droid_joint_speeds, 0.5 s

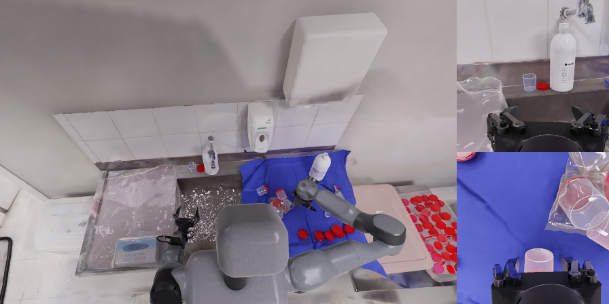R joints 27 13 -84 107 -31 7 -63, 443 -414 366, 24 -19 -95, 63 78 1, 67. L joints 99 -74 -34 -130 -11 18 3, 407 210 453, 94 -16 -29, -17 -99 0, 89. Camera -118 7 1710, 56 -2 -83, -7 -100 -2

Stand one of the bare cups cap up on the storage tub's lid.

[0.03, 0.33, 0.05, -1.02, 0.93, 1.07, -0.17, 0.33, 0.00, 0.00, 0.00, 0.00, 0.00, 0.00, 0.00, 0.00]
